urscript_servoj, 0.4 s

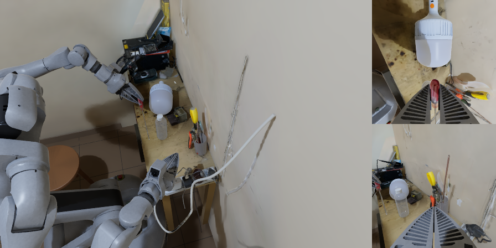R joints -90 -49 27 -153 53 -39 14, 420 -86 215, 65 66 -37, 71 -70 0, 0. L joints 105 44 -57 -138 -170 17 62, 375 308 167, 59 -39 -71, 68 -24 69, 17. Camera 267 -576 1100, 23 56 -80, 93 -38 0
servoj([-1.5660, -0.8574, 0.4780, -2.6731, 0.9296, -0.6890, 0.2400]) # right
rq_move(255) # right
servoj([1.8408, 0.7598, -0.9998, -2.4151, -2.9668, 0.2923, 1.0803]) # left
rq_move(218) # left

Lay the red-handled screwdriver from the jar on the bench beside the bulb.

servoj([1.8265, 0.9266, -0.8049, -2.0760, -3.0501, 0.2919, 1.0161]) # left
rq_move(255) # left
